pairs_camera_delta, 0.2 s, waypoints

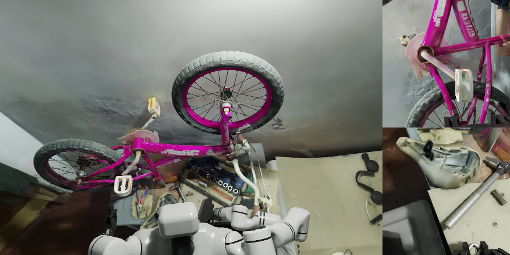R 63 429 1260, -37 29 88, 31 -85 41, 22. L -324 340 1047, -6 -75 66, 3 66 75, 50. Camera 1398, -1 -45 -89

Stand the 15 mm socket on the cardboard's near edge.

R: position x=-4 y=+22 z=+29 rotation rx=-0.2 ry=-0.3 rz=-0.7 grip=-22 | L: position x=+0 y=+0 z=+0 rotation rx=+0.1 ry=+0.2 rz=-0.7 grip=-1
